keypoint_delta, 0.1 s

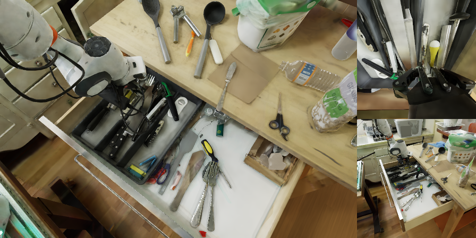R -175 782 525, 13 97 22, -85 -1 52, 19. Camera 850, 0 89 45, 100 0 0

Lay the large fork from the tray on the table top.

R502510502501500499501500499
